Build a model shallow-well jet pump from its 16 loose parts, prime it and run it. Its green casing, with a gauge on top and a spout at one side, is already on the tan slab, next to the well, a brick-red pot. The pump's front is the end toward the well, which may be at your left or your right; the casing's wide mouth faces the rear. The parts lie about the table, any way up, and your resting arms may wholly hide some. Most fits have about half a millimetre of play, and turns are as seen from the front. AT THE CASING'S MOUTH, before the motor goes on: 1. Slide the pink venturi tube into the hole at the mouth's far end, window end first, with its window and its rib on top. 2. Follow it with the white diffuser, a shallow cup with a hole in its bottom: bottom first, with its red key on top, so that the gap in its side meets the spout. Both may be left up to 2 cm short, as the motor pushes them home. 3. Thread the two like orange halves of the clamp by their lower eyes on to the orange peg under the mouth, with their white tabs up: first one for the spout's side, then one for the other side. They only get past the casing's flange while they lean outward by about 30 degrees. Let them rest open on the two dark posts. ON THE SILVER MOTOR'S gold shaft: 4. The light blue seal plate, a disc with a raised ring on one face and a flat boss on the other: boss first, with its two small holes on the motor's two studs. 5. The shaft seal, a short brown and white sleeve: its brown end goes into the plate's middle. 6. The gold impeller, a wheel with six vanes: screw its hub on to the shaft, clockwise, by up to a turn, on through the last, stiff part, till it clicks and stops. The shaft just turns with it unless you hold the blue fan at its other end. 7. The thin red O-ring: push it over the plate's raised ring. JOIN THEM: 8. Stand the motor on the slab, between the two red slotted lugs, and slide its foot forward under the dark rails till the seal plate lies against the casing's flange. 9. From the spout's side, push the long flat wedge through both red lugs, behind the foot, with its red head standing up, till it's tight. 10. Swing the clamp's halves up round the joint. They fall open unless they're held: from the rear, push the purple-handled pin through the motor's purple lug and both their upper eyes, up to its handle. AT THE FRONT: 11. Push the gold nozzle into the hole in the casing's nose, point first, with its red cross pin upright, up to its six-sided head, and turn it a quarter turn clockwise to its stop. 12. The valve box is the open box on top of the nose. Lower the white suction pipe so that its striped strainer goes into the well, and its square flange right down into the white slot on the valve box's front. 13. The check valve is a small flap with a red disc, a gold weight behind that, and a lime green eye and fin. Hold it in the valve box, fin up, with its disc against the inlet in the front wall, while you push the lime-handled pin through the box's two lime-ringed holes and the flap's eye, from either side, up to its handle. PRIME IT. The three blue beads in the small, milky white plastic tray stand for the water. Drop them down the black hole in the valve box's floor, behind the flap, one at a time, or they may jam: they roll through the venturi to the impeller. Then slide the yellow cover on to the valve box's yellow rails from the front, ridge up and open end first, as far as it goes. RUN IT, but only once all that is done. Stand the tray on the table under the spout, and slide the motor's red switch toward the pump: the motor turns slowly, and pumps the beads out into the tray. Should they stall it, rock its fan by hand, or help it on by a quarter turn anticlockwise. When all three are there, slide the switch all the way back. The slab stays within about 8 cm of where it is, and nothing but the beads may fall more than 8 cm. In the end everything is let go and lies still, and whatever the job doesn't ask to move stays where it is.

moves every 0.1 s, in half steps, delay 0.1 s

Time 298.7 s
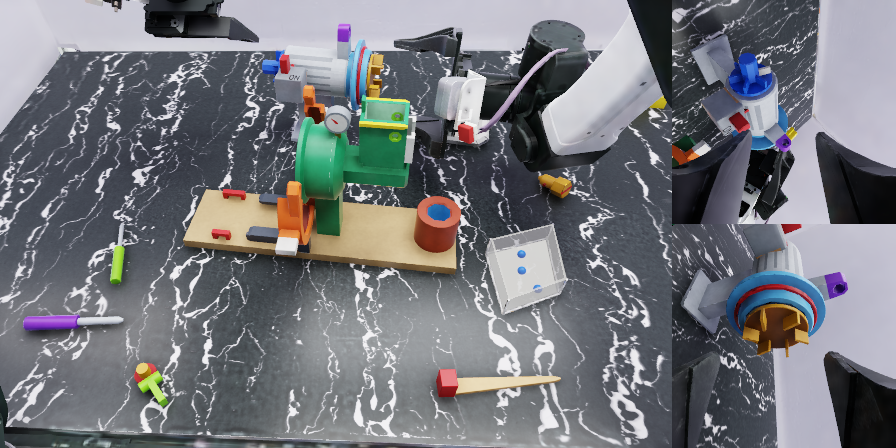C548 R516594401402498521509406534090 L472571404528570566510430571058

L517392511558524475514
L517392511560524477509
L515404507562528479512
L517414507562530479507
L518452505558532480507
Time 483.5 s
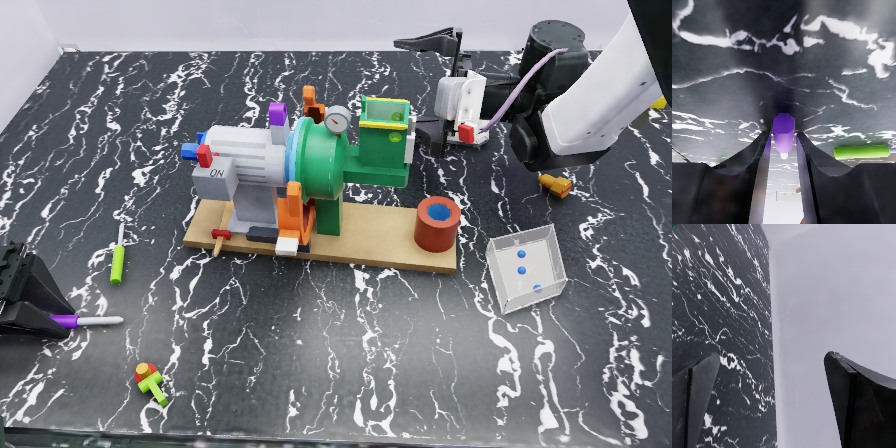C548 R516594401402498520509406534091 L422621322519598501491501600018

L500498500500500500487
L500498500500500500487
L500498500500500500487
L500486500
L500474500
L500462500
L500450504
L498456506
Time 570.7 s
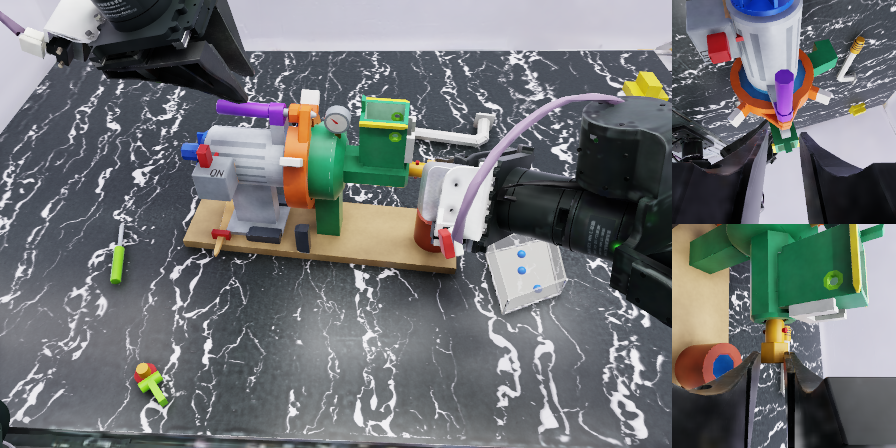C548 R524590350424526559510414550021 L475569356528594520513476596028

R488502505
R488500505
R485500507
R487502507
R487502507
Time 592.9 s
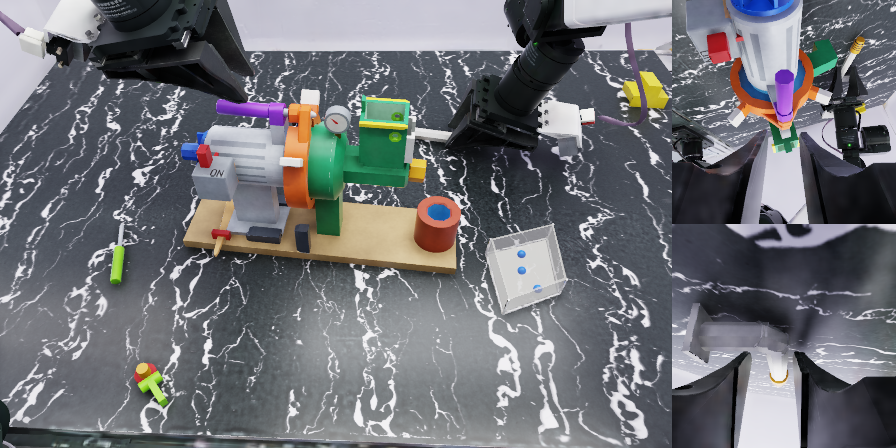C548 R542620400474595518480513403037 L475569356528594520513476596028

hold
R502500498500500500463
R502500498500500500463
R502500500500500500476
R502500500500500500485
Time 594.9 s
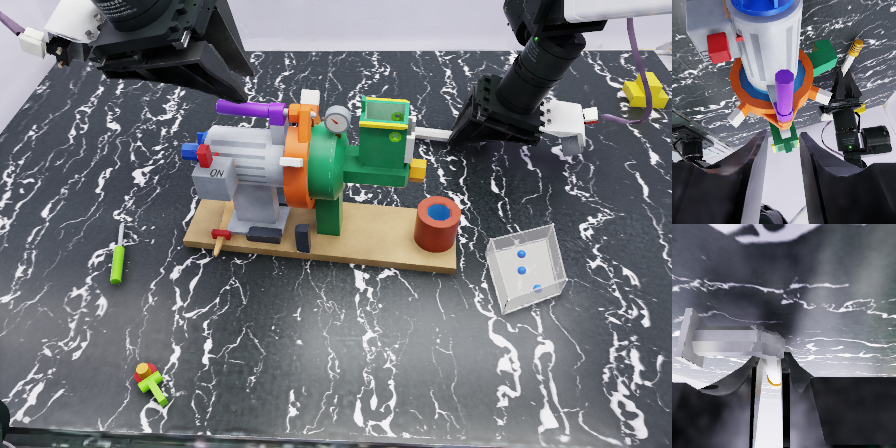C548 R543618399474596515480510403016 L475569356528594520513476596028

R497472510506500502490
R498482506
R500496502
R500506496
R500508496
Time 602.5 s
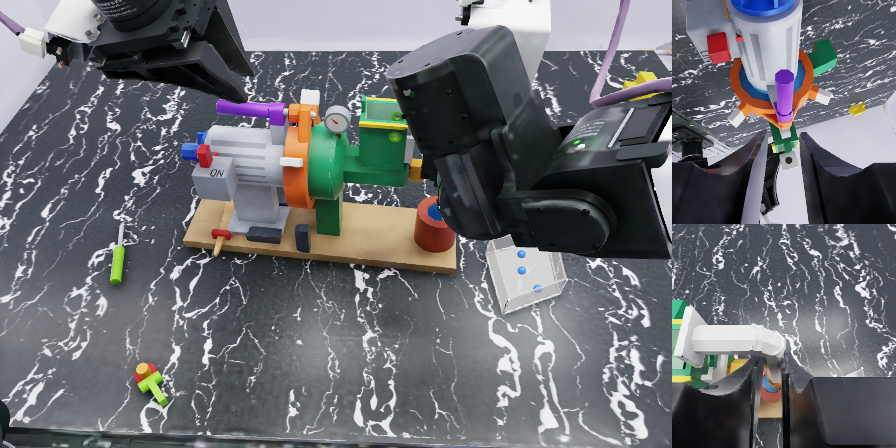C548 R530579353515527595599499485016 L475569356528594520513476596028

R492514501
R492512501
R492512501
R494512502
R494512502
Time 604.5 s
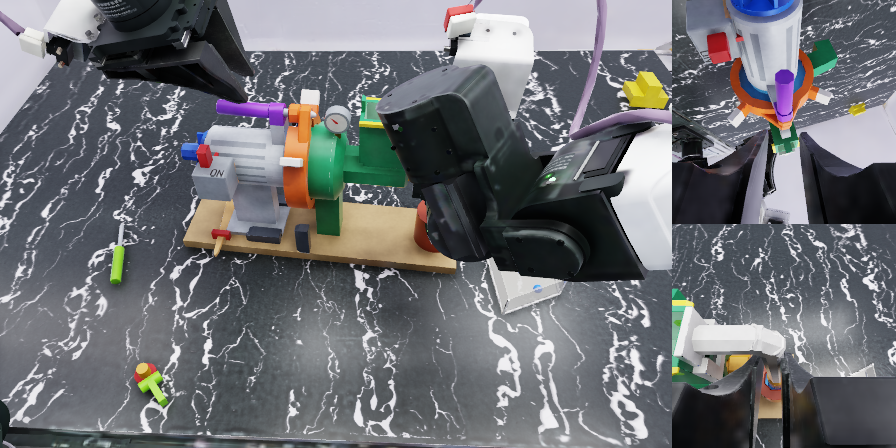C548 R529585353515527595599500485016 L475569356528594520513476596028

hold
hold
R500504500
R500508500
R500510500
R500512500
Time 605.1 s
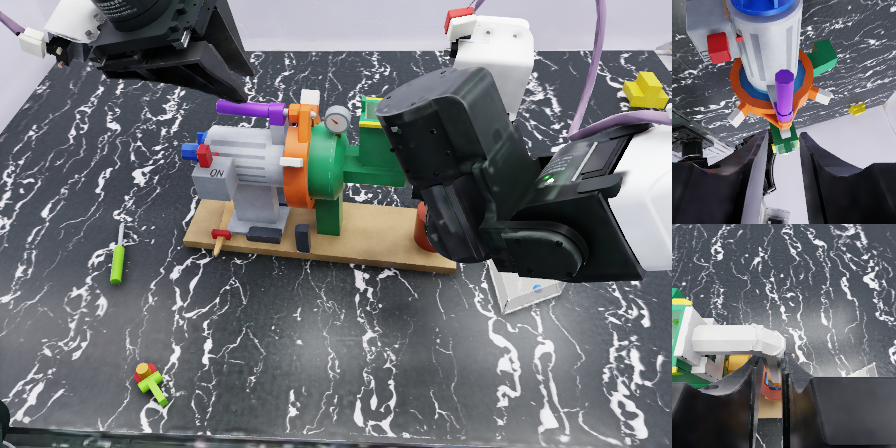C548 R529585353515527595599500484016 L475569356528594520513476596028

R500512500
R500512500
R500514500
R500514500
R500516500
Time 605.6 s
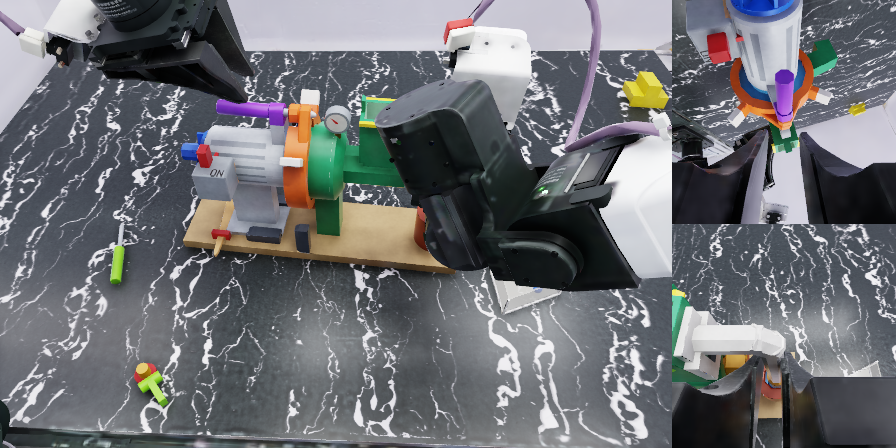C548 R529588353515527595599500484016 L475569356528594520513476596028

R500514500
R500514500
R500514500
R500510500
R500506500
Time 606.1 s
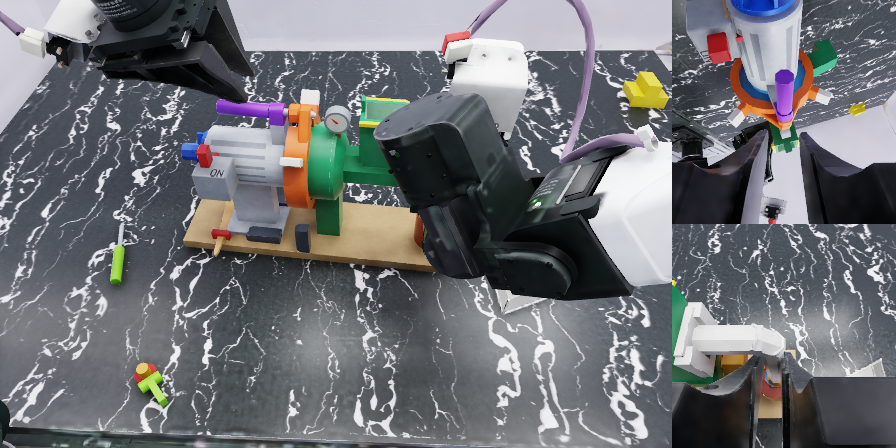C548 R529590353515527595599500484016 L475569356528594520513476596028

hold
hold
hold
R500502500500500500514 L486510475498506504500
R500502500500500500508 L472520450497514510500
R500502500500500500507 L460528425497520514500
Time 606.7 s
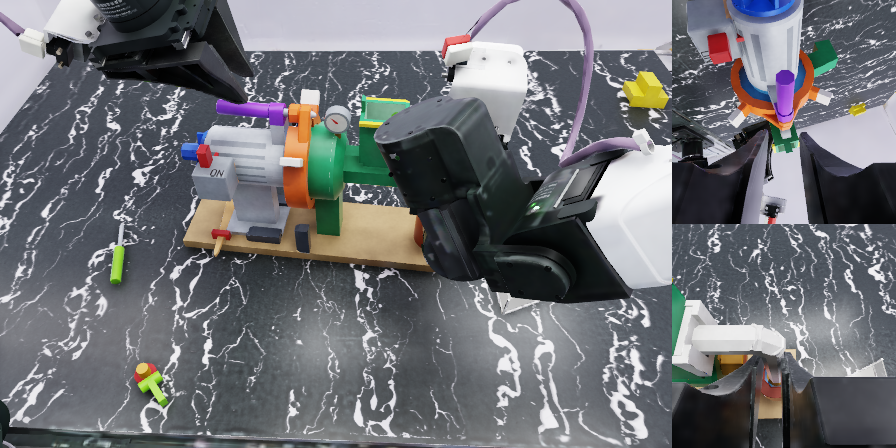C548 R529590353515527595599501484025 L474571355527595518515478596028

L463516433501520510500
L461518433501524512500
L461528431501526516500
L456546422496530520500
L463538435497526518500
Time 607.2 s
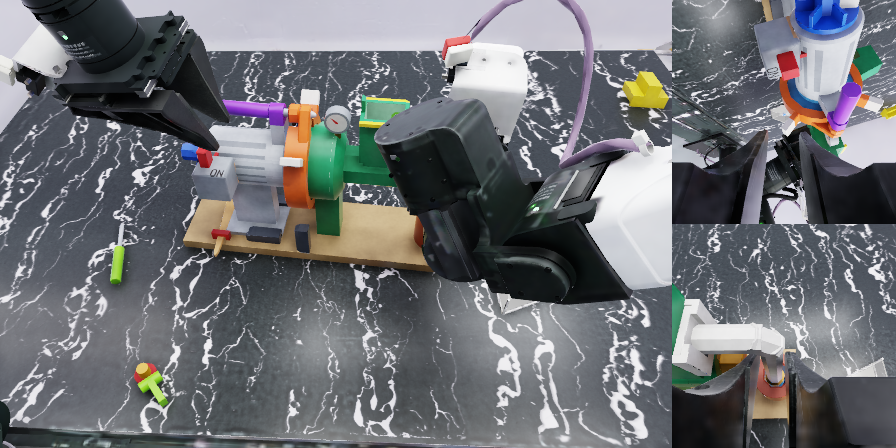C548 R529591353515527595599501484023 L468575342523596514527480594028

R499496488 L461536437499528518500
R498494476 L461540437499530518500
R497490464 L454554424498534520500
R503490468 L465542439499528516500
R505486466 L466542443501530518500
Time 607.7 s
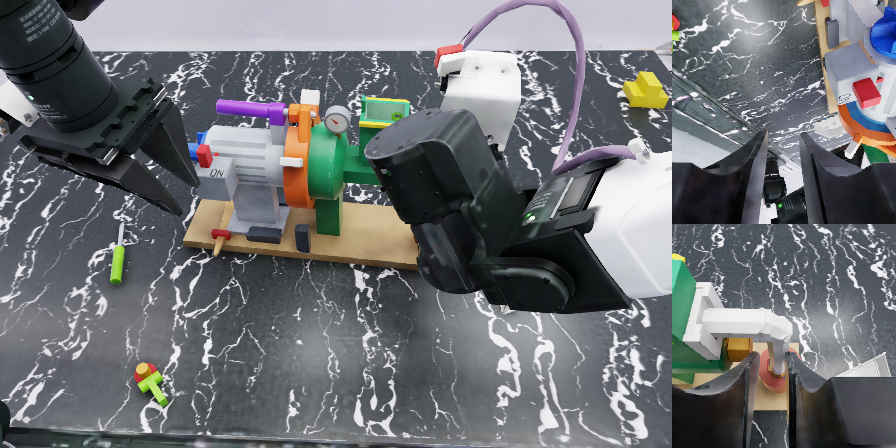C548 R527591350513527595599500486023 L461583330516598508542485590028

R509482465 L468546445501532518500
R509482461 L461562433498536522500
R510482471 L468546451499530516500
R513482483 L469548457501530516500
R514484495 L471552462503532516500
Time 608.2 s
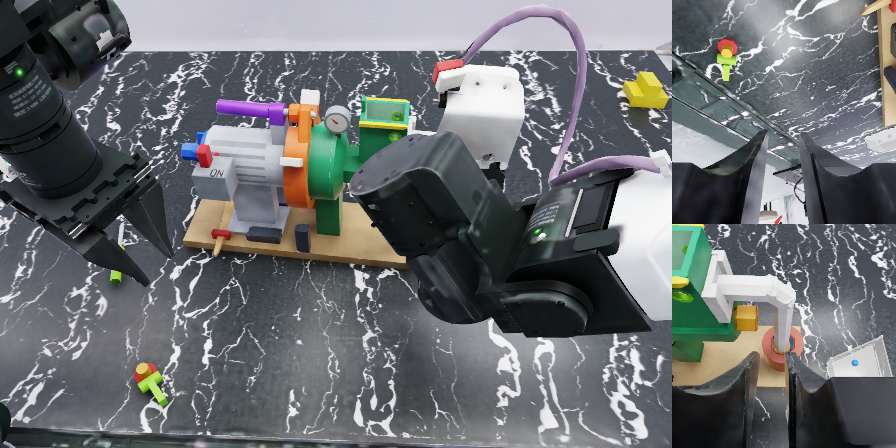C548 R526590344513527595599500487023 L456591320509599504556491582028

R510482499 L468566451500534520500
R508480499 L473550460501528516500
R506480500 L478544476503524514500
R504480500 L483542489503522512500
R500484502 L483546489503520512500
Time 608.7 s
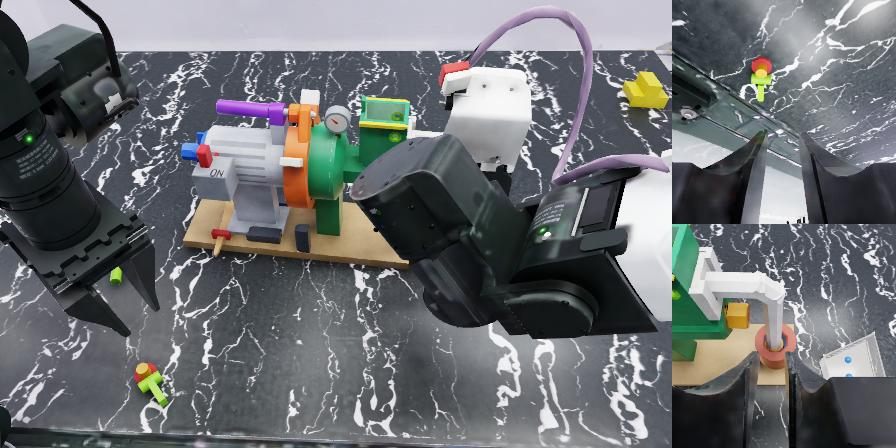C548 R528590343515527595599499485023 L452601312502600502568497573028

R498488502 L485542489501520510500
R496490504 L487534493501516510500
R496494502 L490528495501514508500
R496496502 L490526495501514508500
L489526493501514508500
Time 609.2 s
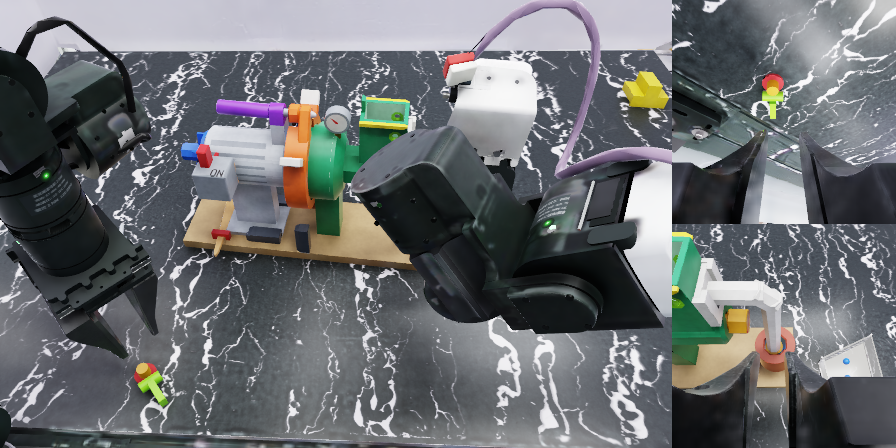C548 R528588344515527595599500484023 L451606311499600502573499568028

L487528491499512510500
L489526491499512510500
L491520493499510508500
L491516493499508508500
L490512495500506506500
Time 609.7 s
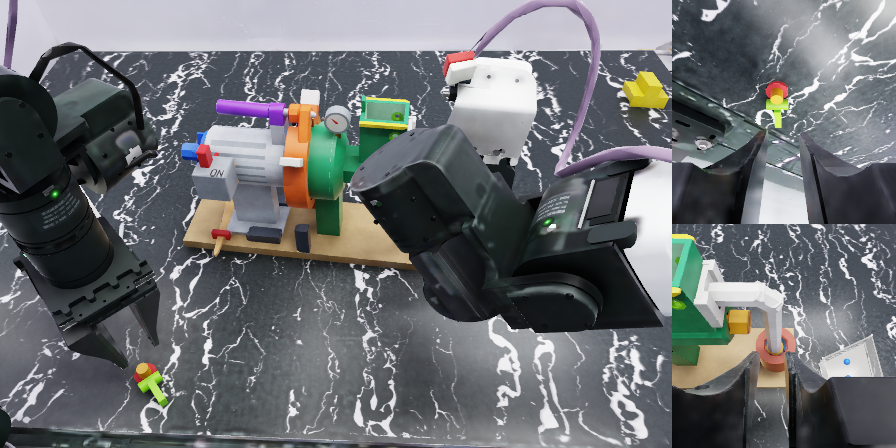C548 R528588344515527595599500484023 L451609310498600503575500566028

L490512495498506506500
L490510495498506506500
L490510495498506506500
L491508493498504506500
L492506495
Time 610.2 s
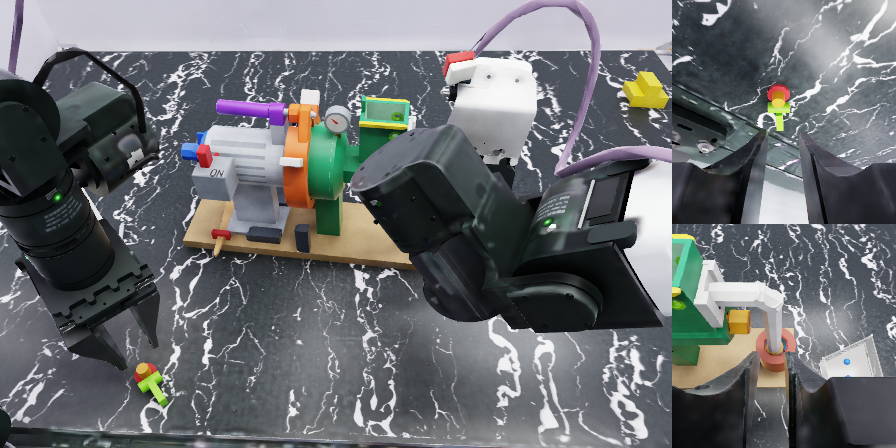C548 R528588344515527595599500484023 L450610309496600503577501564028

L496504498
hold
hold
hold
hold
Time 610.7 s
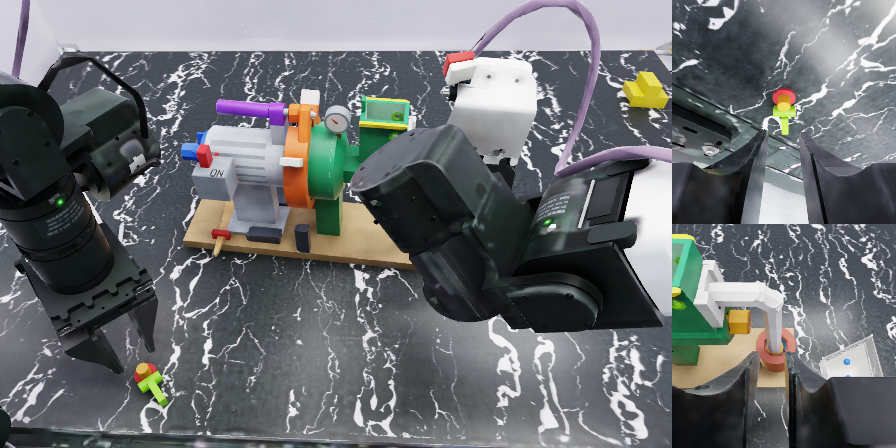C548 R528588344515527595599500484023 L449610309495600502577503564028

hold
L500508502
L498518502498496498500
L498526504496496496500
L498528506496496494500
L501526508499496492500
L506522506499496490500
L510518505499498490500
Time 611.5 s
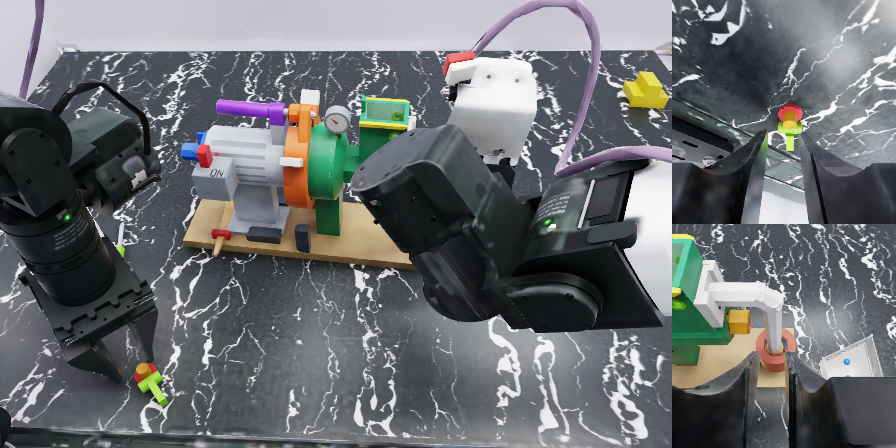C548 R528588344515527595599500484023 L448616309494600500577504564028

L510516505497496490500
L510514505497496490500
L508516505497496490500
L508510505499498492500
L510506503499498492500
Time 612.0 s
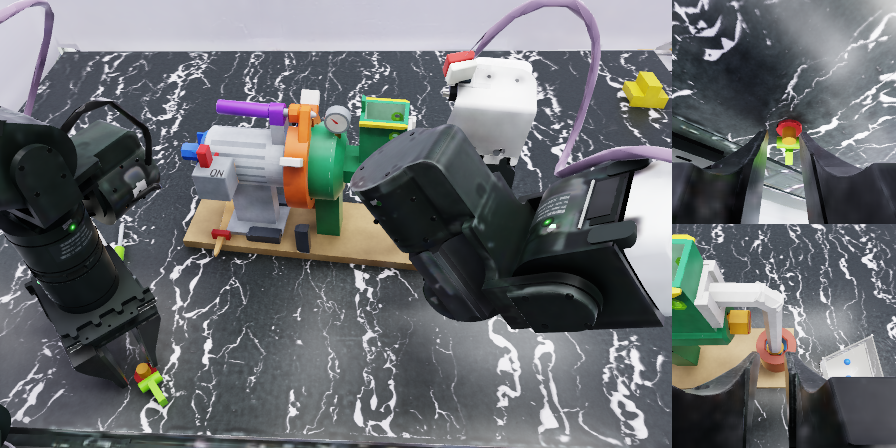C548 R528588344515526595599500484023 L447619310495600500576504565028

L510500503499498492500
L510498501499498492500
L508498499496498494500
L506498498496498494500
L506498498498498496500
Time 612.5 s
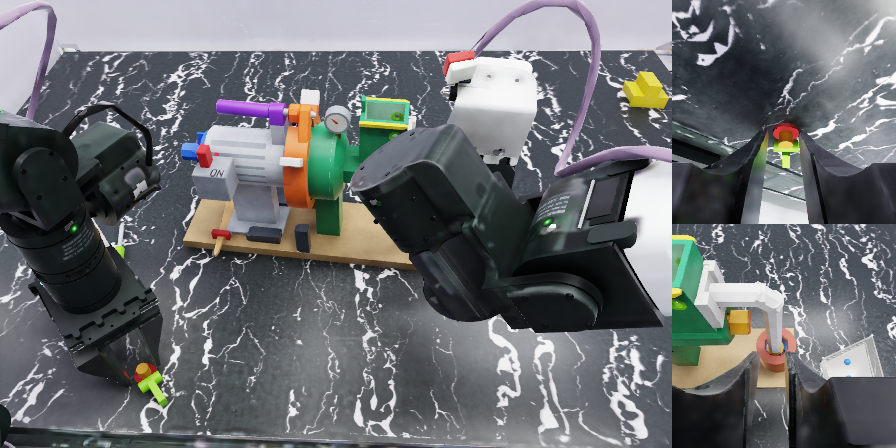C548 R528588344515526595599500484023 L448620310497600500576503565028

L504498500
hold
L502498500500500498472
L502500500500500498472
L500500502500500500482
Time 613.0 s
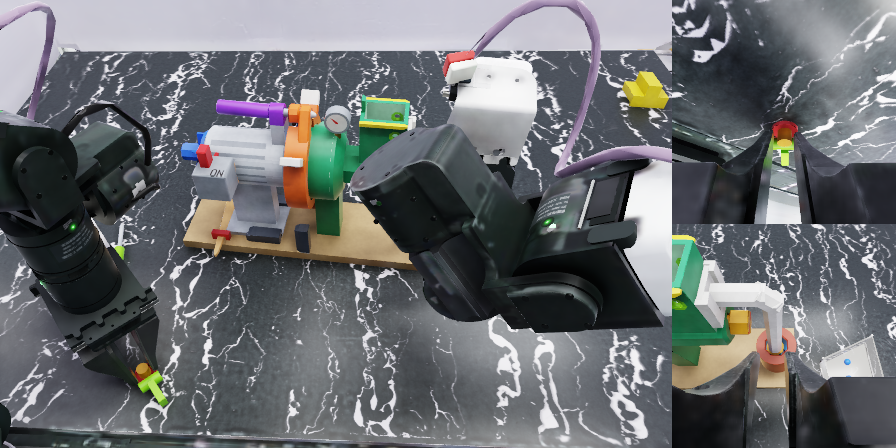C548 R528588344515526595599500484023 L449619310499600499576502565011

L500500500500500500490
L498500500500500500490
L498500502500500500490
L498488500
L500474500
L500462500
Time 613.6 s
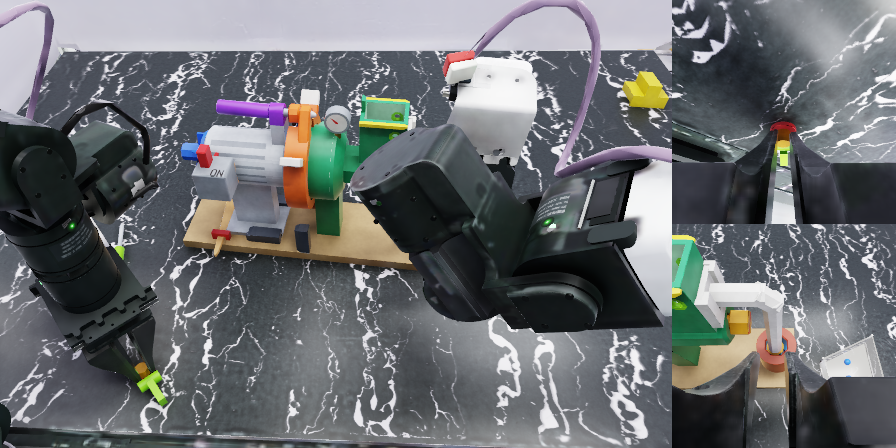C548 R528588344515526595599500484023 L448619310499600499575502566011

L502450502
L504456506
L502470502
L500482498
L500486498
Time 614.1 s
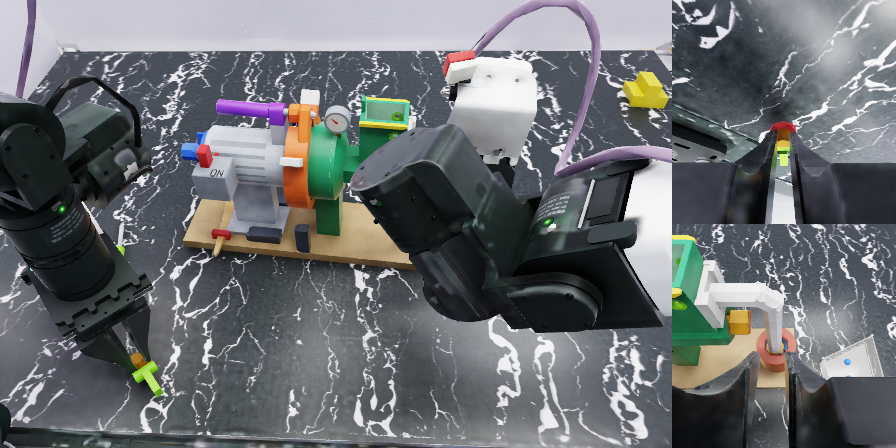C548 R528588344515526595599500484023 L448615310499600499575501566011

L502486502
L504486504
L504486504
L504490504
L502494500
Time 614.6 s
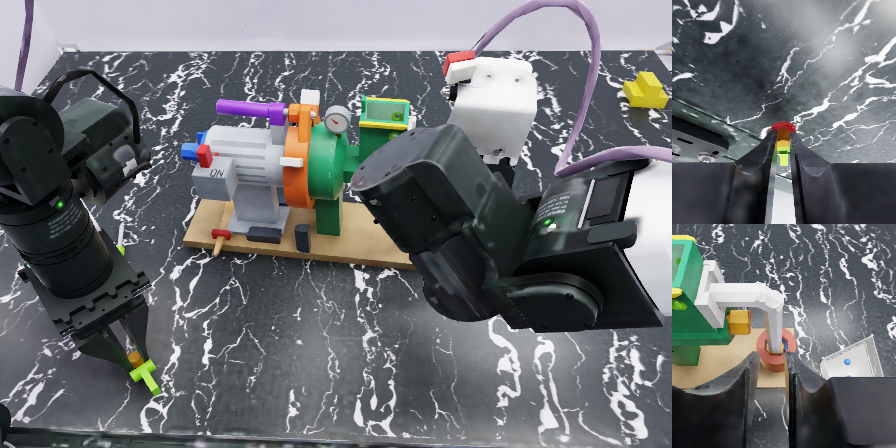C548 R528588344515526595599500484023 L449613310499600499575501566011

hold
hold
hold
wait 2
R482478499505486492500 L507474511503498486490
R464456499509474487500 L515446519504496470490
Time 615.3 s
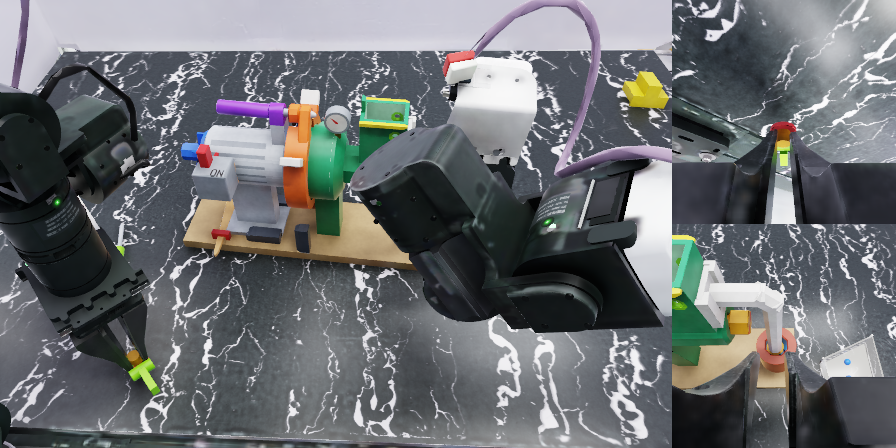C548 R527588344515526595599500484023 L449613310499600499575501566011

R454440498514462481506 L523428534505494458490
R452432498518456479506 L531422539504496452490
R458430497520452477506 L539430537500502450490
R464440495520450474500 L545434538498504448490
R466450493518450471500 L549436542498504446490
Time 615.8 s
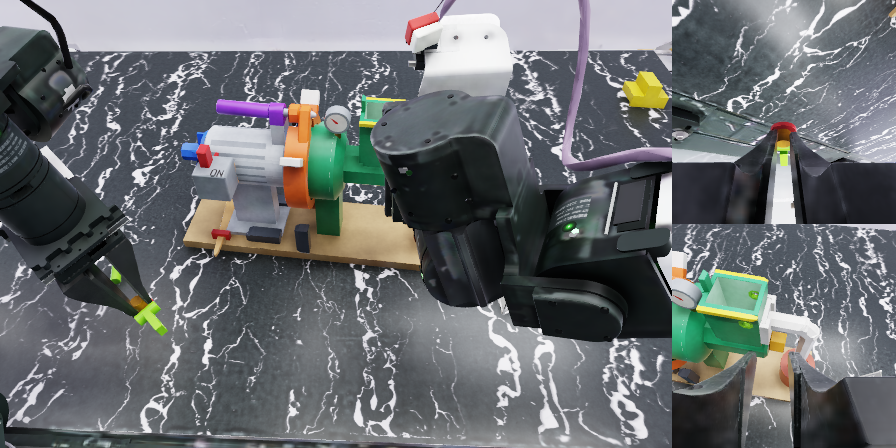C548 R519576344495516599599492507030 L453598319526596505568478570011

R464452495520450472500 L552436548500502446490
R466456495520450472505 L554434552502502444490
R468460493520450472505 L556432559502502444490
R478474494516460477500 L545448546503502456490
R480476496516462479500 L546446552505502456490
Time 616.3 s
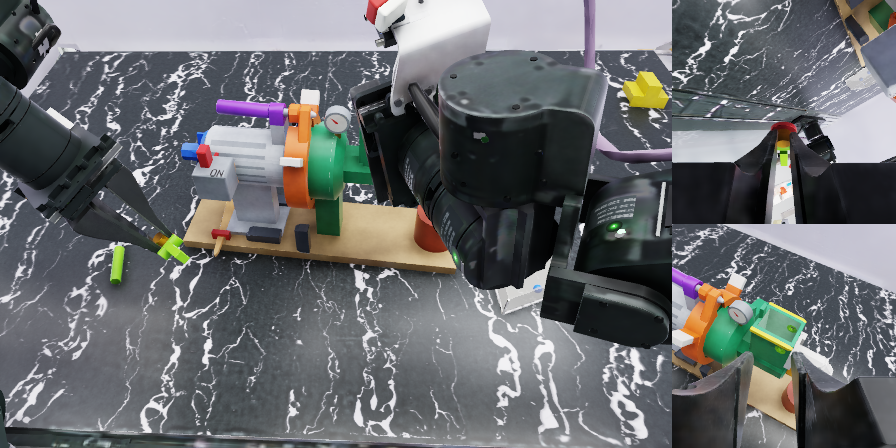C548 R511566343469508595592477532034 L460587329552585506557460572011

R478478496516462477500 L548442556508500454490
R482484497514466481500 L542448553507500460490
R480478494514464481500 L543444564507496458490
R478472494516462481500 L545438564505496456490
R480472494515464483500 L543440564505496458490
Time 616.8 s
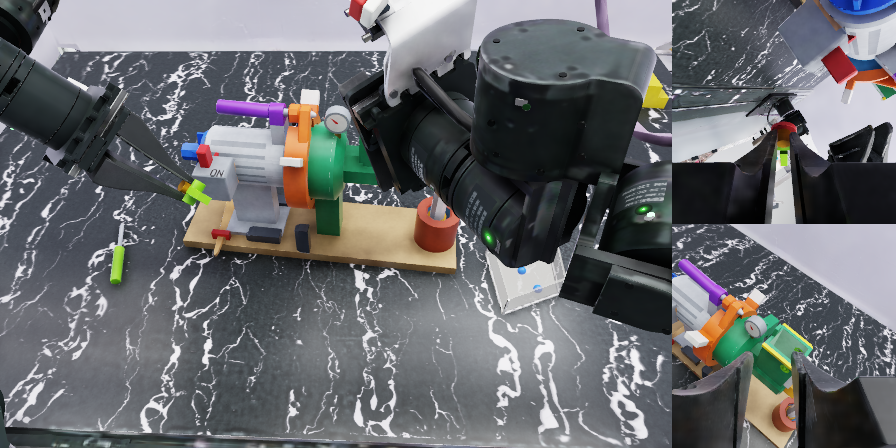C548 R508562343454506589582466545034 L466579336567574508548448571011

R476470494515464483500 L547436568505496456490
R474468494515462483500 L549432566505496456490
R474464494515464483500 L549430566503498456490
R472458494517462485500 L549424568505498456490
R473456492517462485500 L551420568505500458490
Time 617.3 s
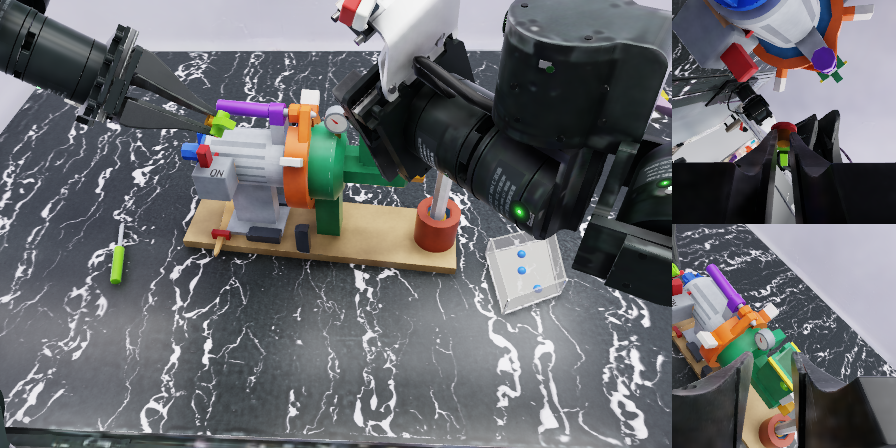C548 R504559343439506579569455557034 L472568348580559513534439571011

R473460492517462485500 L551422564505500460490
R481468492513470489500 L540438547505502468490
R477466492515466487500 L528460530504502478490
R471466492517460483500 L517478515501502484490
R464462495520456481500 L513486509501504488490
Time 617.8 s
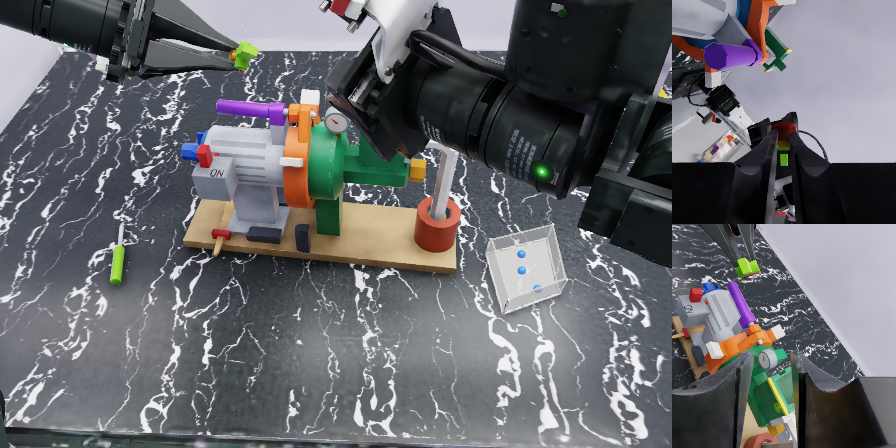C548 R500554343427506568555447564034 L477560355586548515524434571011

R460466497520454481500 L513488507503504490490
R462484495516458481500 L511490507503504490490
R466498495511464483500 L510492505503504492490
R472502494511470485500 L506494504502504494490
R474498496509474489500 L504498502
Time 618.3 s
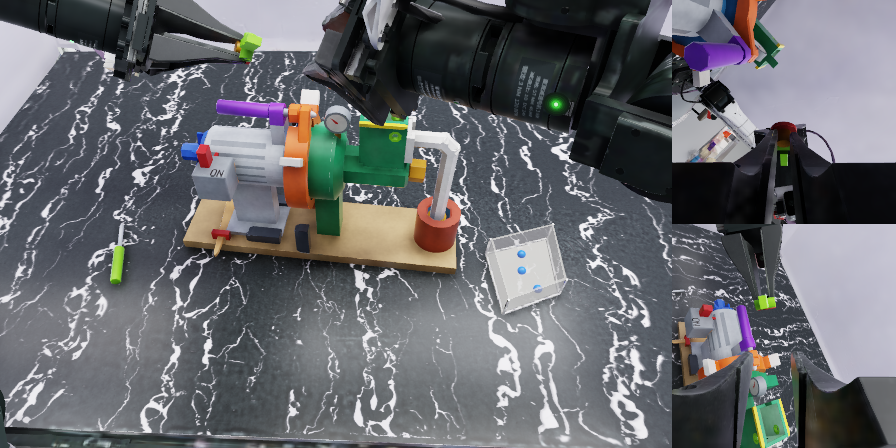C548 R494550343415508552536437569034 L479559356588545514523433570012

R478496498509476491500
R480492502509478491500
R482494503509480491500
R488496501507484492500
R494498500504488496500
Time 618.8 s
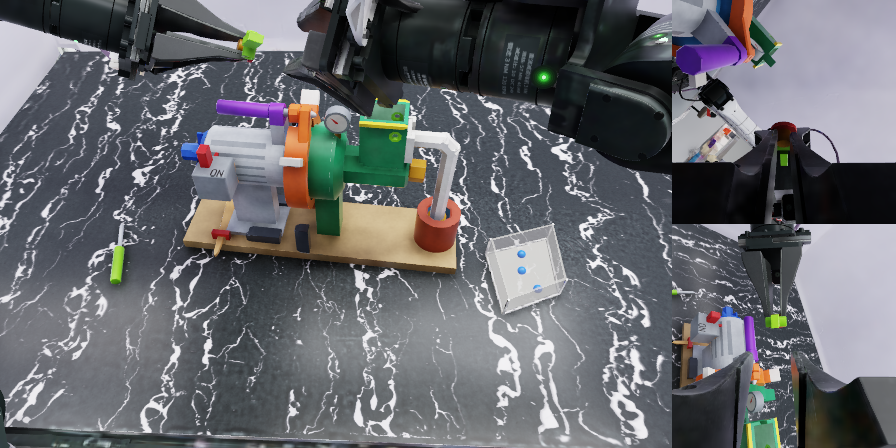C548 R490549343410510543526433570034 L479559356589544514522432570012

R500500500504492498500
R502498502502494498500
hold
hold
hold
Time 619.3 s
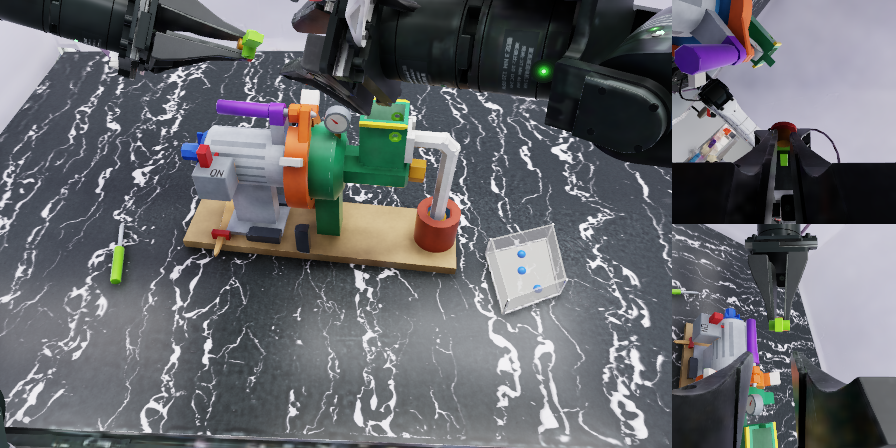C548 R490549343410511541524432570034 L479559356589544514522432570012

hold
hold
hold
hold
hold
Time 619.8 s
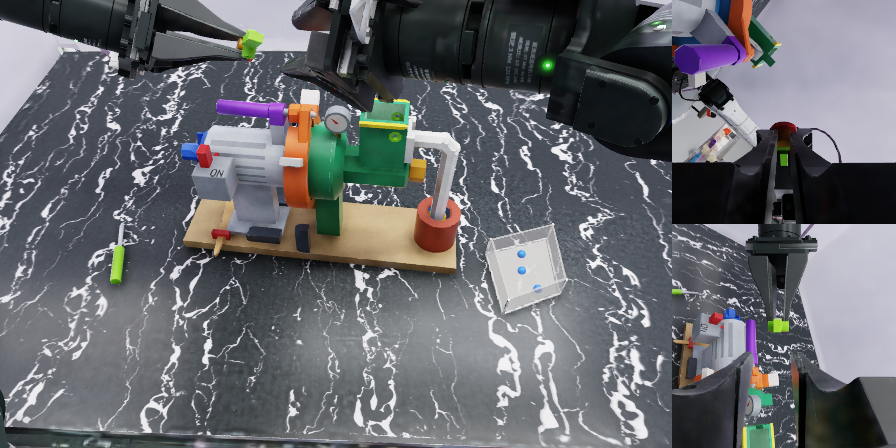C548 R490549343409511540522432570034 L479559356589544514523432570012

hold
R492500501
R484502503
R477502506500500502493
R475502508502500502493
R475498508502502502490
R473488508504502504495
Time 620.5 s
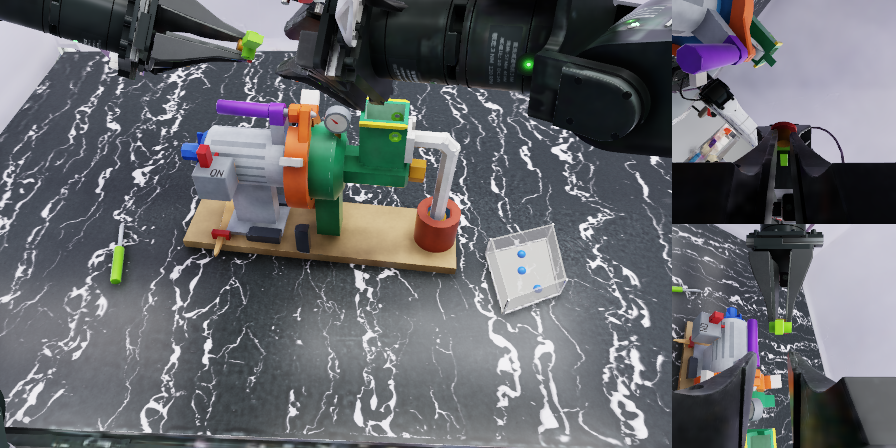C548 R487552346409514540521433571027 L479559356589544514523432570012

R471482506506502506495
R474482504506502506500
R478484504506502506500
R480484504506502506500
R478482504506502506500
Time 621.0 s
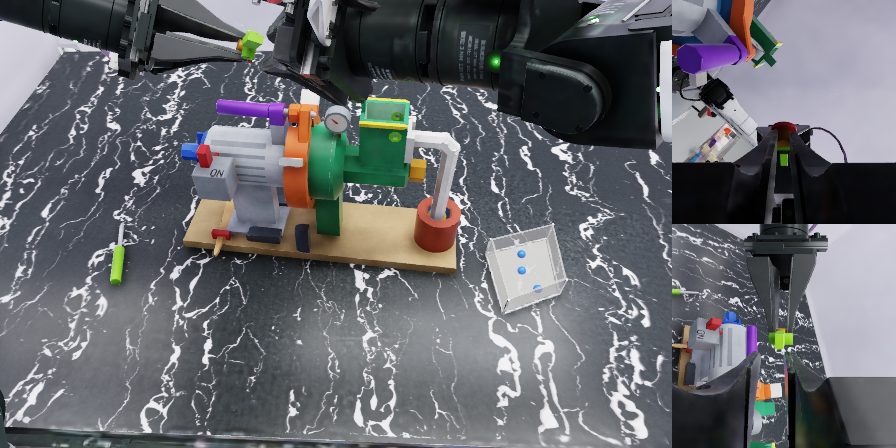C548 R484552347409514540521433571022 L479559356589544514523432570012

R478482502506502506500
R482482499506500506500
R488484497506500506500
R492482495506500506500
R492482495506500506500
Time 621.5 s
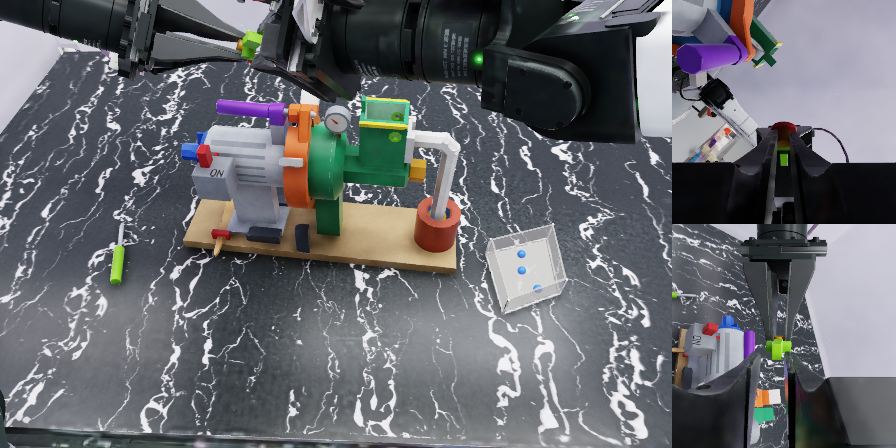C548 R482552348409514540521433571022 L479559356589544514523432570012

R492484495506500506500
R492486495504500506500
R494490498
hold
hold
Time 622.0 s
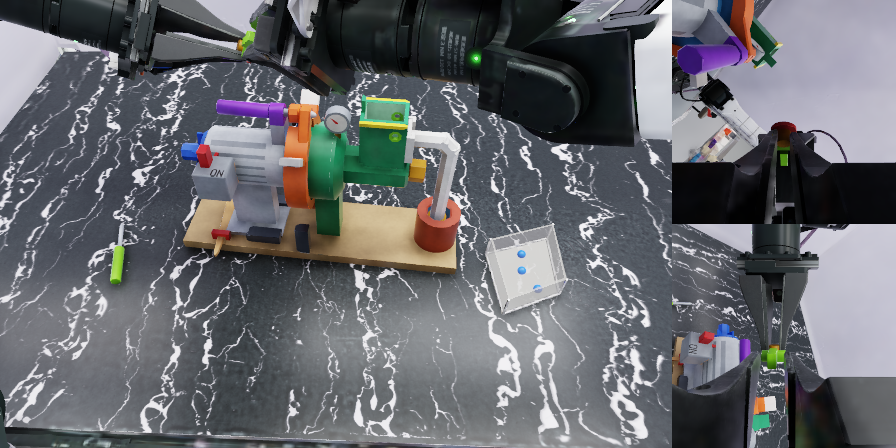C548 R481549348409510540523431569022 L479559356589544514523432570012

R502504500
R500506500
R500506500
R500506498
R500506498
R500506498
R500506498
R500506498
R500504500500500498478
R502504500500500498478
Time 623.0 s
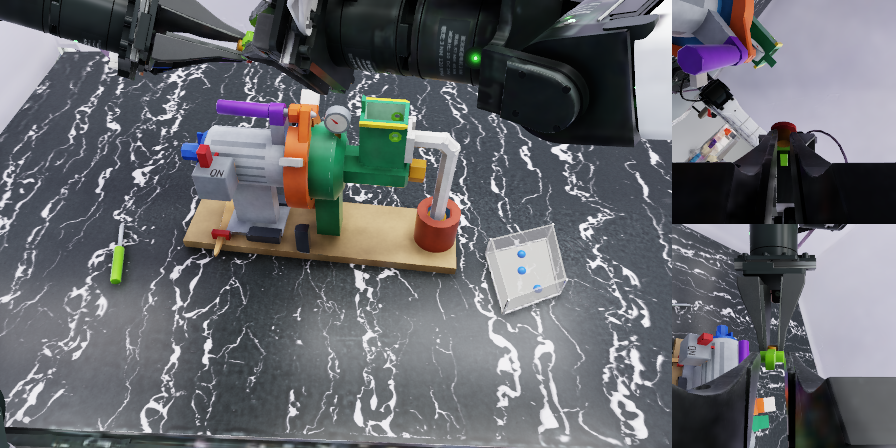C548 R481549348409509540524432569014 L479559356589544514523432570012

R502504500500500498487
R504502502502502498495
R502502502502502498495
R502502502502502498495
R502502502
R502502502
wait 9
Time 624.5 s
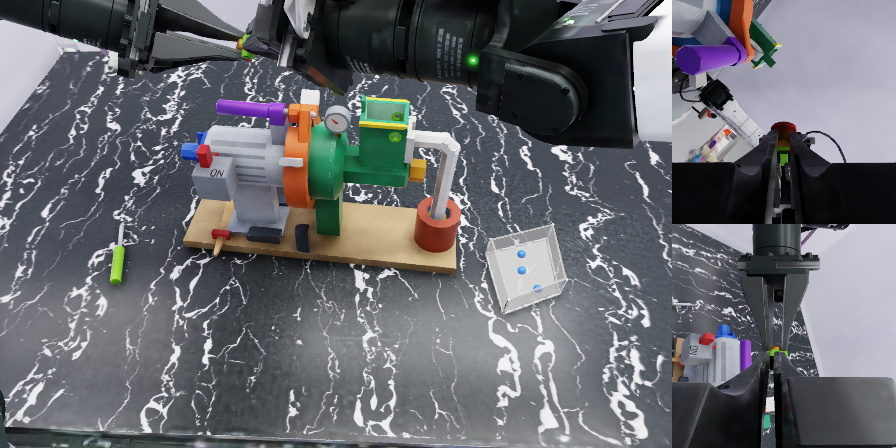C548 R481550347409510541523432569006 L479559356589544514523432570011

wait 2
L500500498500500500516
L500500498500500500516
L500500498500500500514
hold
R498502494496496502495
R498502494496496502495
